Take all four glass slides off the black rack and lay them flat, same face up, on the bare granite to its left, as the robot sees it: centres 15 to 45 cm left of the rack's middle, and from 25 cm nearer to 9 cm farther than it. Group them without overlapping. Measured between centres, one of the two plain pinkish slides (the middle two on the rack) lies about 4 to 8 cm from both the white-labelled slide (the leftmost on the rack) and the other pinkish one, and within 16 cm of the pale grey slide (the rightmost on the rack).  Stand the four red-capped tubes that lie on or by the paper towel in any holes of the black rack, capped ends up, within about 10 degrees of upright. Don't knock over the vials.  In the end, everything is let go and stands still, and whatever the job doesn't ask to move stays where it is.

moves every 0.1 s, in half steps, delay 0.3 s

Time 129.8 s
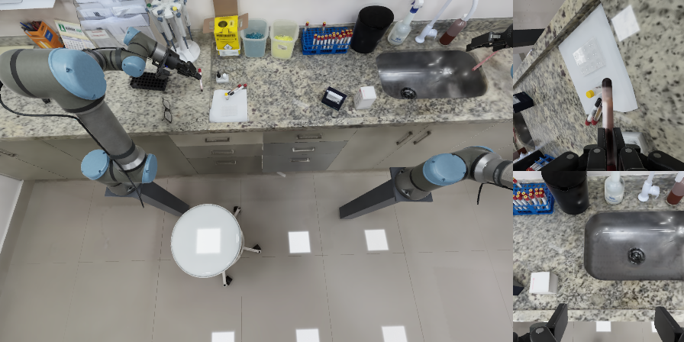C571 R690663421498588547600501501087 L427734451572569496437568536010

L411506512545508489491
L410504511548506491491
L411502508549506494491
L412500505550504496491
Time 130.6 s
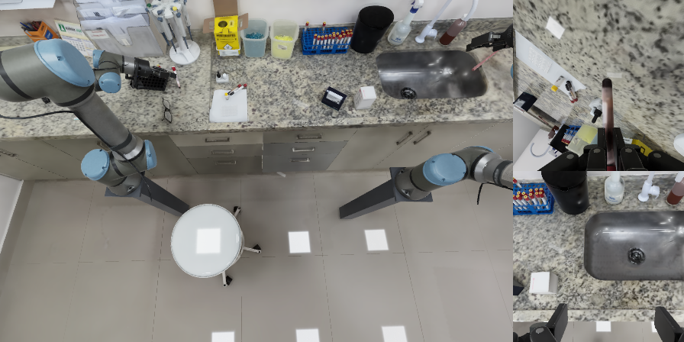C571 R690663421498588547600501501087 L395736456580555524448542575010

L438496495541498506491
L447496495536498506491
L456496495531498508491
L464496496526498505491
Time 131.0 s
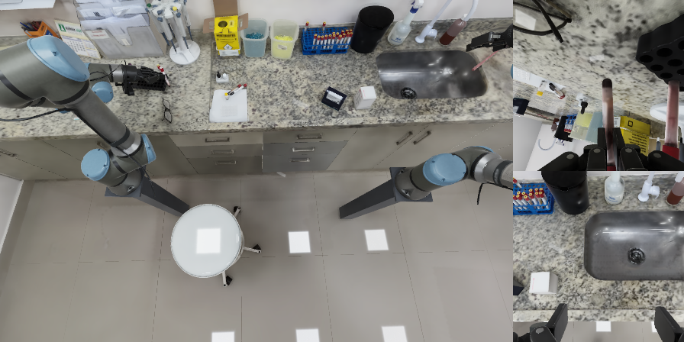C571 R690663421498588547600501501087 L383736455579548539447518583010

L473498495519498506491
L484498497511498502491
L495500498
hold
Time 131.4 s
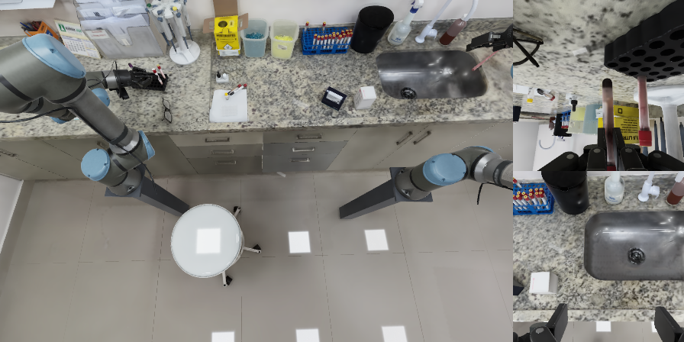C571 R690663421498588547600501501087 L375735454576543548446502584010

hold
hold
hold
L499508498
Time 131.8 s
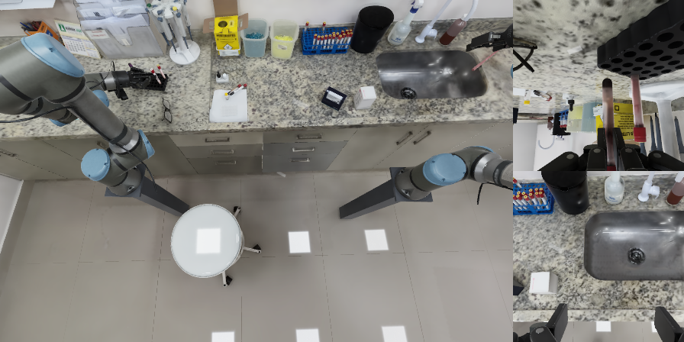C571 R690663421498588547600501501087 L375735454576543549445500584010

L499516498
L499520498
L500518500
L500514500
L500512500
L500512500
L500514500
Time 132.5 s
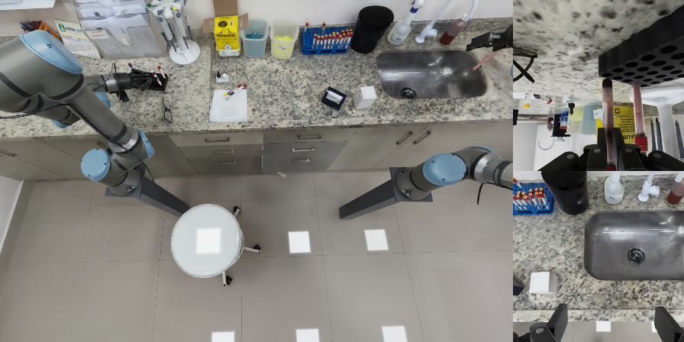C571 R690663421498588547600501501087 L375738454576542549445500584010

L500516500
L501518497
L502514499
L500512500
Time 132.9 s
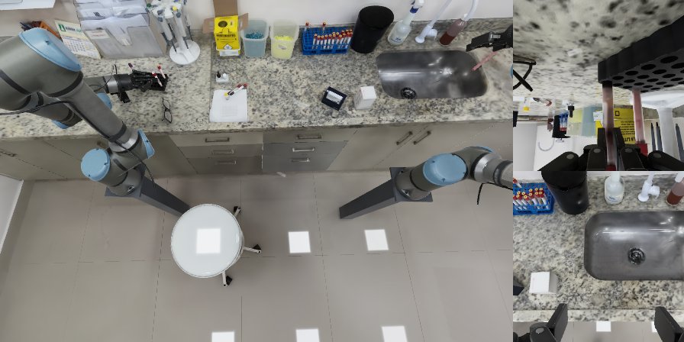C571 R690663421498588547600501501087 L375740454576542550445500584010

L500508500
L500506500
L500504500500502500519
L500502500500502500519
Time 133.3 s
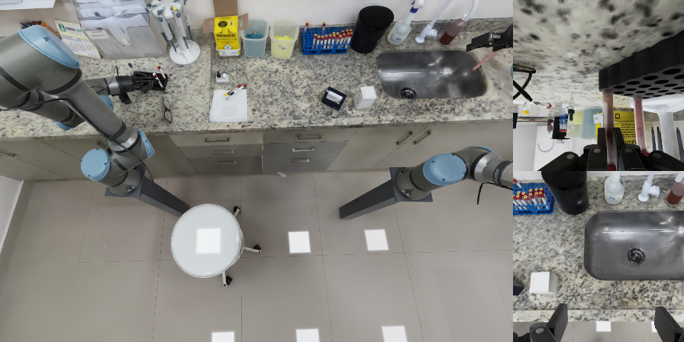C571 R690663421498588547600501501087 L375742454576542549445500584010

L500502500500500500519
L500500500500500500510
L495490498
L489478493
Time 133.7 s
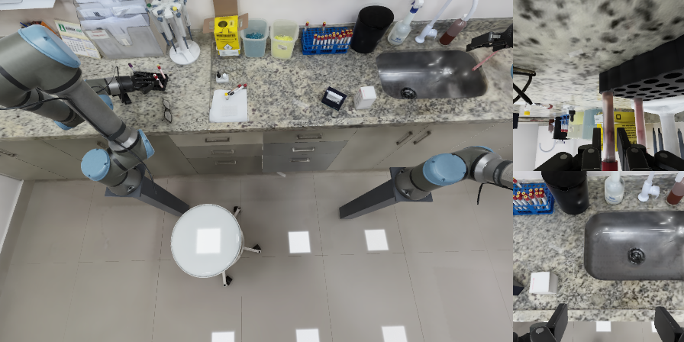C571 R690663421498588547600501501087 L375743454576542549446500584029

L485470493
L486470492
L486470492
L486470492
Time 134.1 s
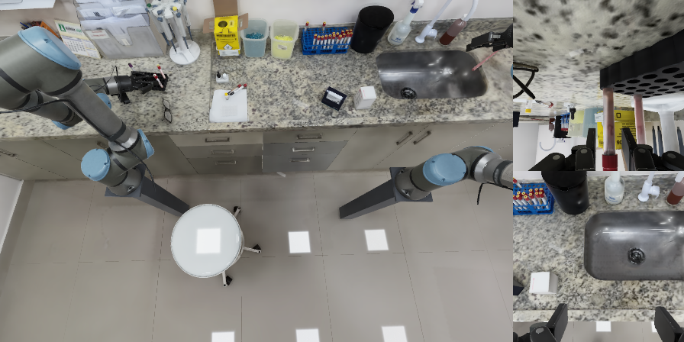C571 R690663421498588547600501501087 L373740453576542549446501584029

L485470493
L485470493
L485470493
L486470492
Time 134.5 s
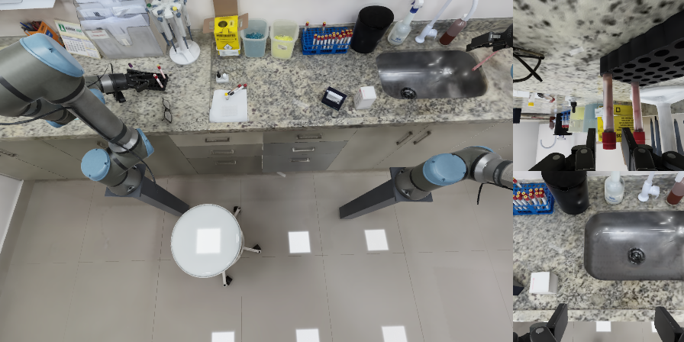C571 R690663421498588547600501501087 L371735451576542549446501584029

L492482495
L495490498
hold
hold
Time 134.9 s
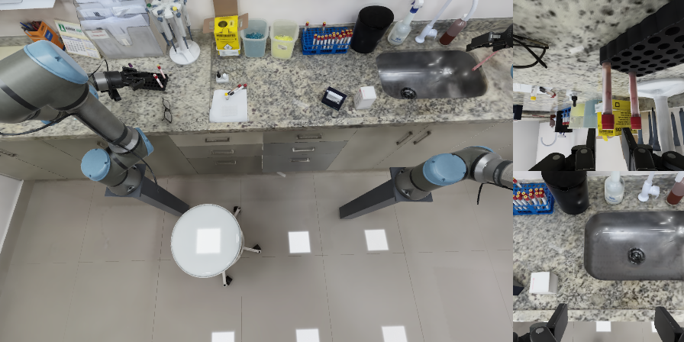C571 R690663421498588547600501501087 L369730450576542549446501584029

L504498505498502501500
L518494514490508502500
L544486531480518503500
L572476543470526505500
L601468552463530510500
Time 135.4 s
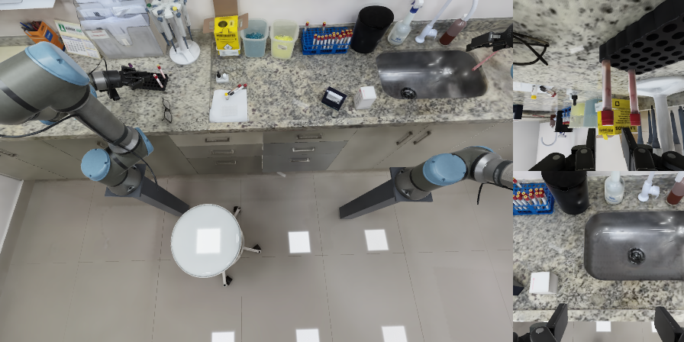C571 R690663421498588547600501501087 L370729451577543547447502585029

L627460554460532513500
L652456552458534520500
L670450543462532523500
L679448526465530526500
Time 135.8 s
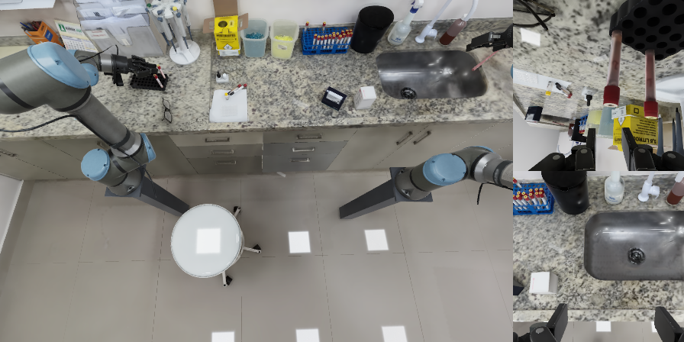C571 R690663421498588547600501501087 L386724459580555523462518591029

L676450513471524526500
L658456500477520524500
L628466492484514521500
L582478490490508512500
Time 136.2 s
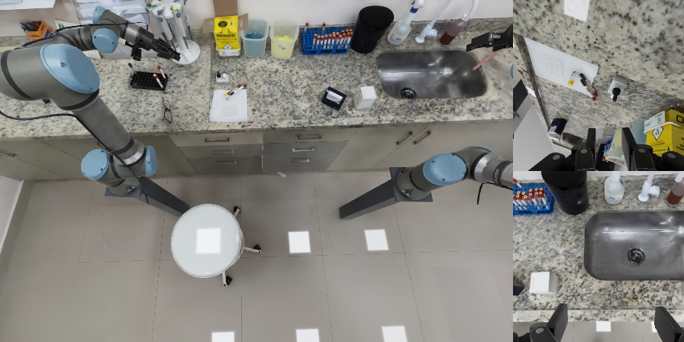C571 R690663421498588547600501501087 L417714465573568494476534591029

L537490495496504506500
L508500499
hold
hold
